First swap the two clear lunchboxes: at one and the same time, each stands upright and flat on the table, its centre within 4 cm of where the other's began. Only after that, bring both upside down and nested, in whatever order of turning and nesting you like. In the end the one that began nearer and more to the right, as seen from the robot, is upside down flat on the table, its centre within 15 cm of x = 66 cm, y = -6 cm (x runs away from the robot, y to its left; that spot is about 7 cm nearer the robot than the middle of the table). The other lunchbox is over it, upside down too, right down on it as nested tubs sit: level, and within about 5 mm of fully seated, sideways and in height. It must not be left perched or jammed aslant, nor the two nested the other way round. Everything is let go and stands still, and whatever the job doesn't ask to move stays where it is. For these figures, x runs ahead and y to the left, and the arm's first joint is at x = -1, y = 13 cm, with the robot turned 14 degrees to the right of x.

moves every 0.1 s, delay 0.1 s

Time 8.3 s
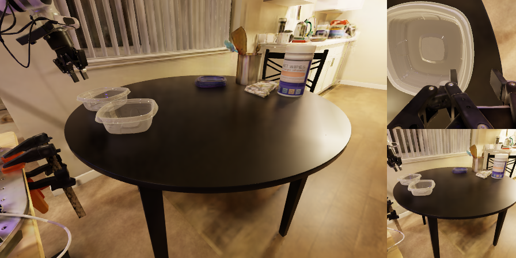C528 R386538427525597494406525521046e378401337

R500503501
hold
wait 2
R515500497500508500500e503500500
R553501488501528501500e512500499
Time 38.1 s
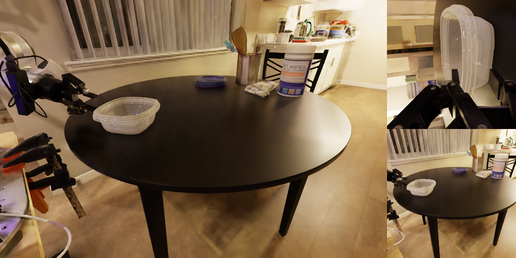C528 R420547382594526478475597506042e382417360

R501498500
R499499498
R498501498
hold
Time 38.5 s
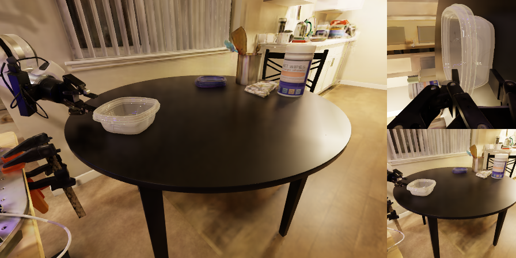C528 R420547382594525477475597505042e382418362

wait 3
R509502498
R518505495
R522506495
R517506496
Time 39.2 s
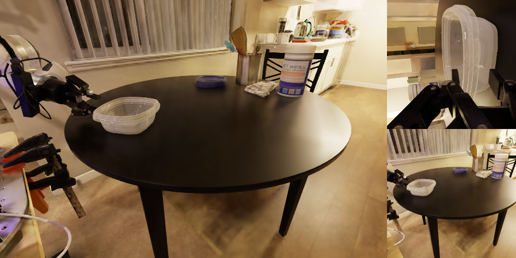C528 R425548381594525477475597505042e383418362

R510503499
R508503499
R508503499501499500460
R507503498501499501460
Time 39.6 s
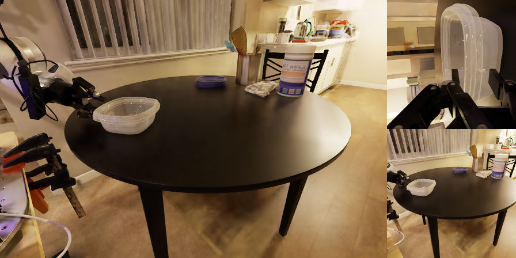C528 R429549380594525477475597505041e385419362

R504501499500500501461
R502499500500500500470
R501499501500500500479
R501500499500500500483
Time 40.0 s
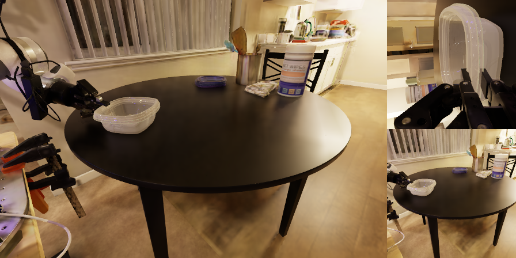C528 R430550380594526477475597505018e386418361

R501490500500500500483
R501480500500500500483
R508471505
R514471510
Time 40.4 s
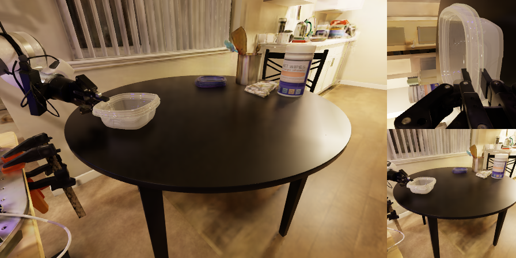C528 R431544381594526477475597505018e385415358

R522481515
R525489518
R526494520
R527493520
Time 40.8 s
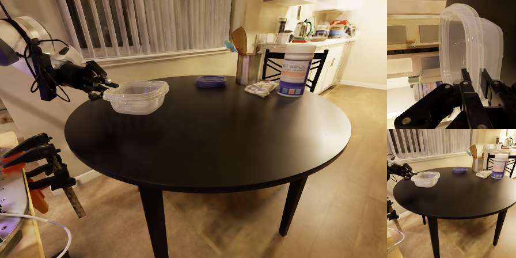C528 R439536387594526477475597506018e386410352

R526493520
R526493520
R526493521
R526493520
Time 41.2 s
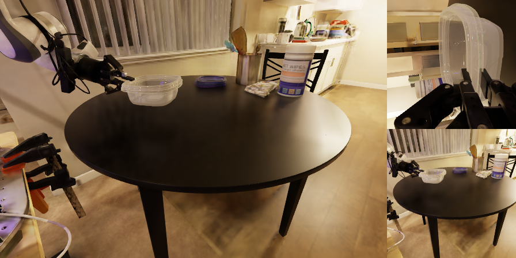C528 R452533396594526477475597506018e390411352

R526493520
R526493520
R516496513
R514497510
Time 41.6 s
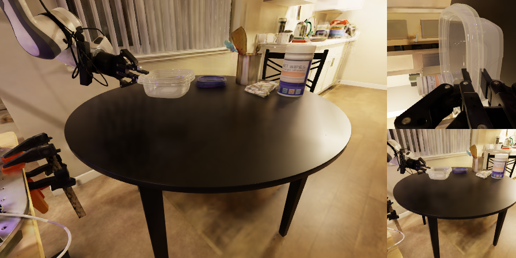C528 R460530403594526477475597506017e392412352

R513495511
R517494514
R511498508
R507499505
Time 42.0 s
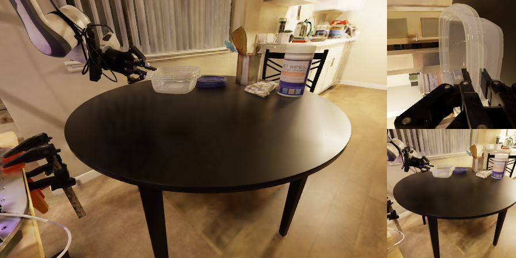C528 R466528407594526477474597506017e394413353

R507497506
R509497507
R508499506
R507499505
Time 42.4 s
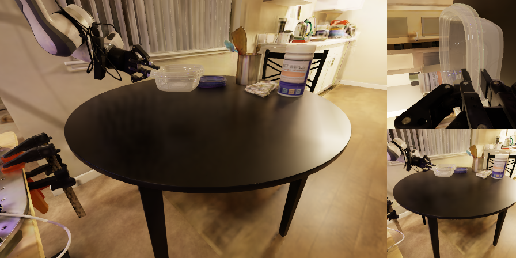C528 R469528409594526477474597506017e395413353

R507498505
R507498505
R506499504
R504499503
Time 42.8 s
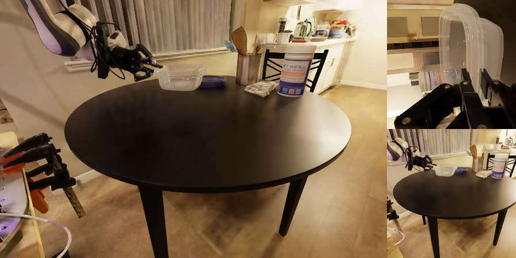C528 R471527411594526477475597506017e396414353

R502500501
hold
hold
hold
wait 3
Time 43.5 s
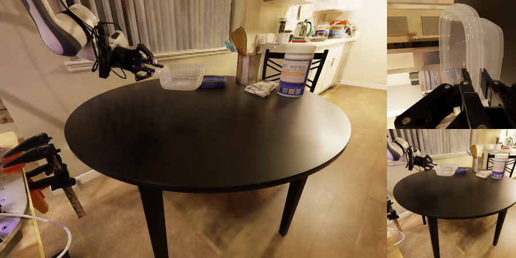C528 R471527411594526477475597505017e396414354

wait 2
R501500501494498501490
R501499501487496503490
R500499501473492506490
R500499500462490509490
R500499500456488510490
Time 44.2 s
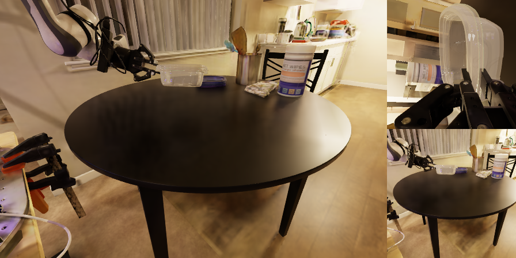C528 R472527411594526478469591473017e396414354

R500499500453487511490
R500498501452487511490
R500498500453487510490
R499498500472493506490
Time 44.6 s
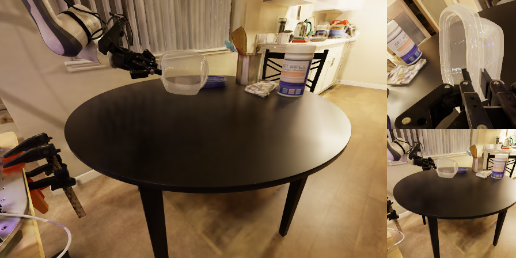C528 R472527411594526478469544416017e396414354

R499499500471493507490
R499499500456488510490
R500499501450487512490
R500498501452487511490
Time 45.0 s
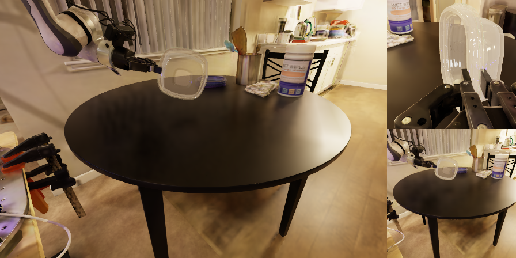C528 R472527411594526478481488403017e396414354

R500498500471493507490
R499499500470492507490
R499499500455488510490
R499499500454488510490
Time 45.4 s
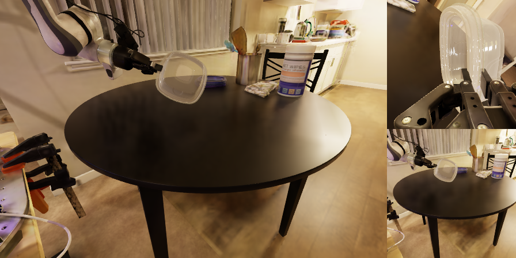C528 R472527411594526478500435424017e396414354

R500499500458489509490
R500499500465491508490
R500499500471493507490
R499510500479495505490
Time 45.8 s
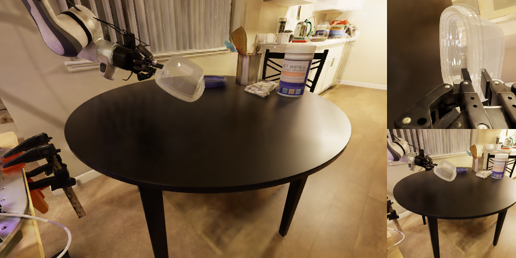C528 R472527411594526478520405474017e396415355

R499521500485496503490
R499525501491498501490
R501518502497499500490
R500511502
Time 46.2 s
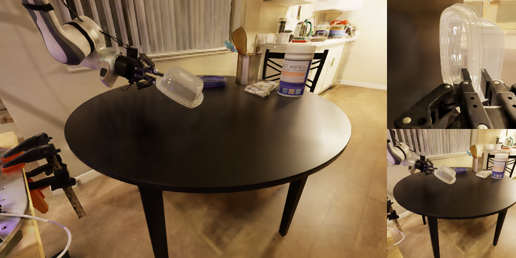C528 R472536411594526478525403494017e397419359

R500510500
R500510500
R500508501
R500505501500501500514
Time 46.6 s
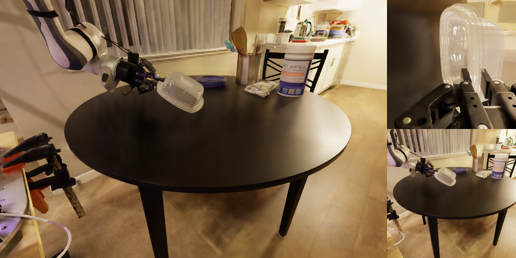C528 R472540411594526478526404494017e398422361

R500504501500500500510
R497507501500500502510
R494512501501500504500
R492514501501501506500
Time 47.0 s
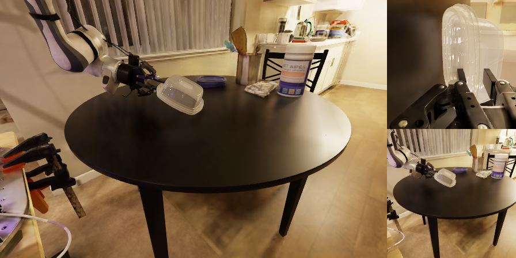C528 R471542411594528479527404494028e399423362

R493514501501501506500
R494514501501500506500
R495513501501500505500
R496509500501501504500
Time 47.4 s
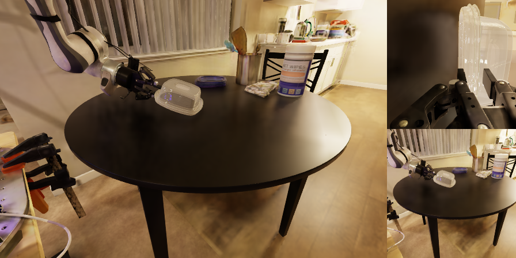C528 R469548412591536479535407492027e400424362

R497507500501501503500
R497507501500500503500
R497508500500500503500
R498506500
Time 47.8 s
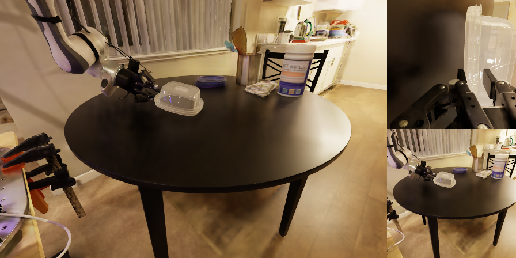C528 R468552412589540479539408491027e401424362

R498505500501501503500
R497506501501501503500
R498505501
R498502500
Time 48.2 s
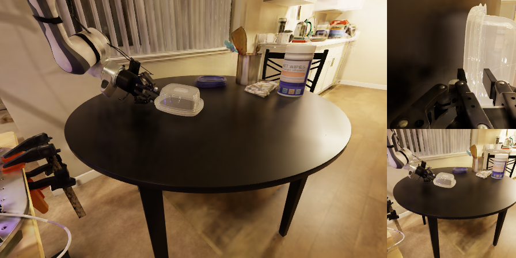C528 R467554412588543480542410490027e401425362

hold
hold
hold
R495499501
R491499502
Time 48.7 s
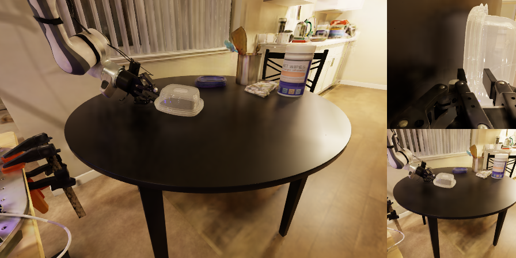C528 R467555412588544479543410490027e401425362

R486499503
R484499503
R482494503500500501500
R482488503500500502500
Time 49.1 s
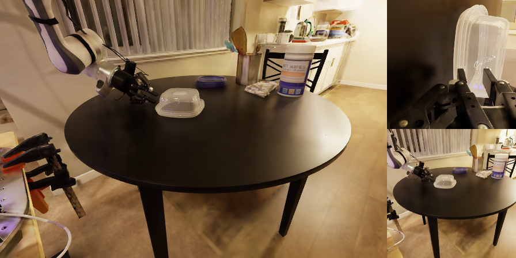C528 R461554414588544479543410490027e399424362

R480470503501500506540
R478457503502500508540
R477448503502500511540
R478450501502500512540
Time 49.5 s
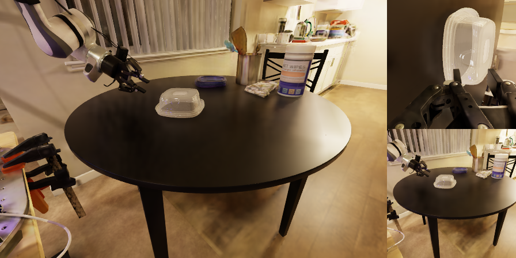C528 R452540416584552481550414488043e395415354

R488474500501500508540
R497494498500500503533
R501510498499500500524
R501503502500500500516
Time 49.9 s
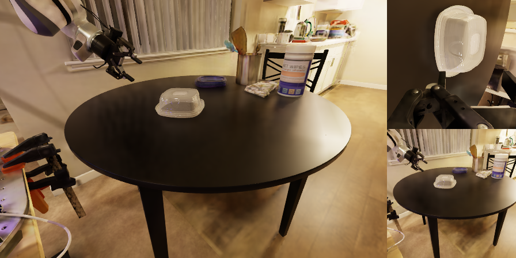C528 R448531416578559481558419487076e390406345

R501497501501500500507
hold
hold
hold
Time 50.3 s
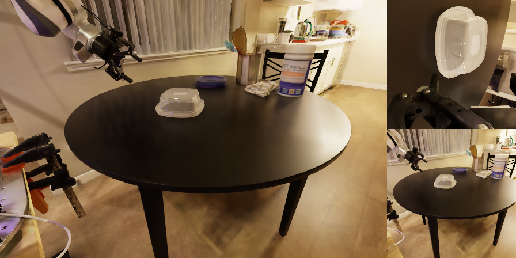C528 R448531416578559482558419487088e391407345

hold
hold
hold
hold
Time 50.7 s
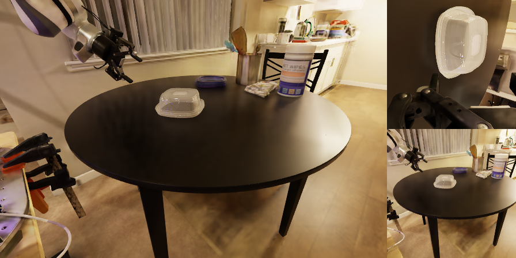C528 R448531416578559482558419487088e391407345

hold
hold
hold
hold
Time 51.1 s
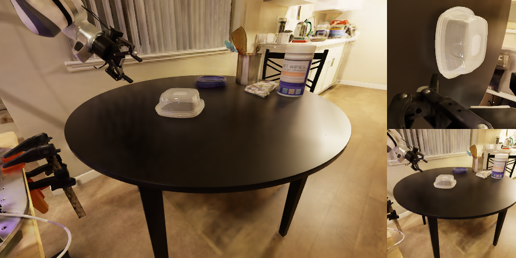C528 R448531417578559482558419486088e391407345

hold
hold
hold
hold
